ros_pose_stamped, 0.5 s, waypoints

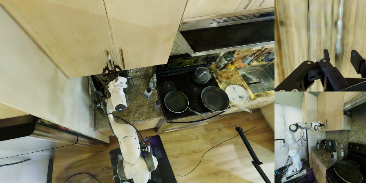R 664 21 723, 100 -4 -1, 4 100 1, 41. Camera 54 12 1446, 42 -13 -90, -31 -95 0
pose: {position: {x: 0.6642, y: 0.0211, z: 0.7230}, orientation: {x: 0.017, y: 0.709, z: -0.013, w: 0.705}}
gripper: {position: 0.0410}

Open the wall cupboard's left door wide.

pose: {position: {x: 0.6666, y: 0.0183, z: 0.7235}, orientation: {x: 0.017, y: 0.710, z: -0.015, w: 0.704}}
gripper: {position: 0.0367}
